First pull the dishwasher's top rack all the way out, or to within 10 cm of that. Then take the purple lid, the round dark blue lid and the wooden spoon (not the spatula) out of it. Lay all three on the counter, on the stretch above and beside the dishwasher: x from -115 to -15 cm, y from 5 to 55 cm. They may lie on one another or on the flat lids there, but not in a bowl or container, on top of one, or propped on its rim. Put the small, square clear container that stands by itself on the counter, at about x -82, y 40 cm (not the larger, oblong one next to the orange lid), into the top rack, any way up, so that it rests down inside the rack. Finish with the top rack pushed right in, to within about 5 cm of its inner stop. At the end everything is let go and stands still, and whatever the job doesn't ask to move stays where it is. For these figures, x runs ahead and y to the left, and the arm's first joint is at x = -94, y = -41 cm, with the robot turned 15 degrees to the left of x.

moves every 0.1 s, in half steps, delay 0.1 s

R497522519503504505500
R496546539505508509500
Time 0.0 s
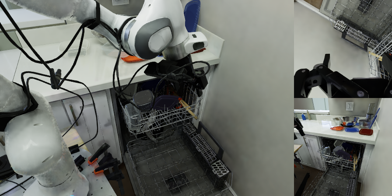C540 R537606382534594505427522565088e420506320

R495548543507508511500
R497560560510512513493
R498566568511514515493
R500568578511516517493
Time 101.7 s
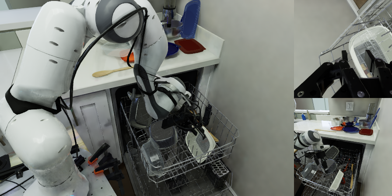C540 R560676394563573473434569531035e473533368

R479494428518534531500
R481500432521532531500
R479502435523530532500
R476504438523530532500
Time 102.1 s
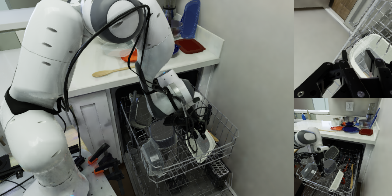C540 R560675387548583472433555549035e475530361

R473504441523530532500
R472504443523530532500
R471504444523528532500
R470506446524528533495
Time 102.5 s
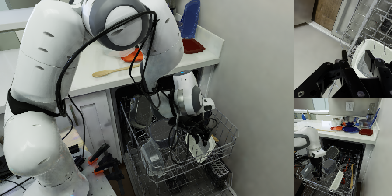C540 R559677380530593478436536568035e479529352

R470506446524528533495
R469512453527526533495
R468518460530524533500
R467530475533520533500
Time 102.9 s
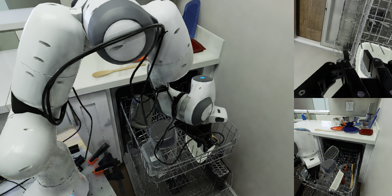C540 R559677374513599490445515582030e483528341

R468542486537516531500
R470556498541512532500
R471564507544512532500
R477566512545512530500
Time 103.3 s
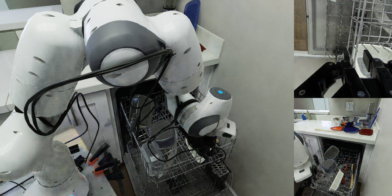C540 R557680371500600508454492589030e487531328

R485566518547512531500
R489564525542510527500
R493560530536506522500e546584429
R493550533527504517500e537570453
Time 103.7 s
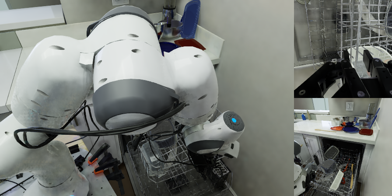C540 R555687370490595529464470588030e493539314

R489542535518498513500
R486532535512496510500
R485524534509494508500
R484524528506494508500
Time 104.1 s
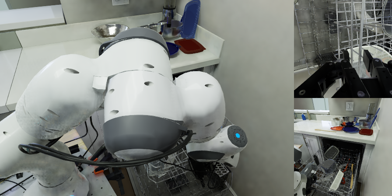C540 R555693372488592536468462587030e497546309

R487526525505494507500
R487528525505494507500
R486528523503494505500
R488524521503494505500
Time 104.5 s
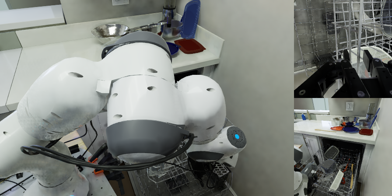C540 R555694373487592537468461586030e498547309

R489522517505494504500
R490518515503494503500
R490518512503494503500
R490516512503494503500
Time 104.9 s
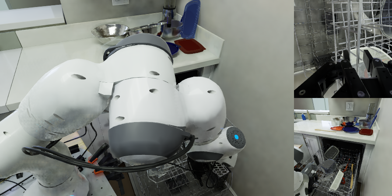C540 R554695374486592538468460586030e498548309

R493516512502496504500
R495512509
R498506506
hold
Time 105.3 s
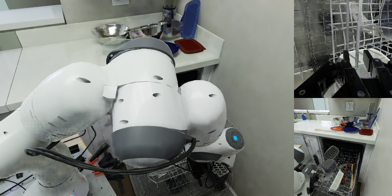C540 R553697376485591538467459585030e499550309

R498498496
R497496495
R497496495
R498496496
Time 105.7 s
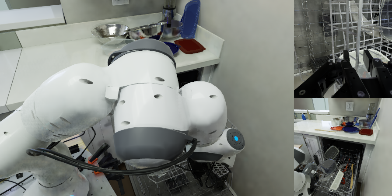C540 R553698376484591538467458585030e500551310

R497496497
R497496497
R497496497
R497496497
R497496497
R497496497
R497496497
R497496497
R497496497
R497496497
R497496497
R497498497
R496498499
R496500499
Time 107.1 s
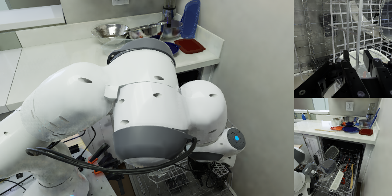C540 R554697376484591538467459585030e499550310

hold
hold
hold
hold
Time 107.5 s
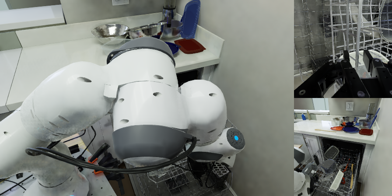C540 R553697376484591538467459585030e499550310

hold
R502500501501500498489
R502500501501500498489
R502500501501500498482
R502500501501500498492
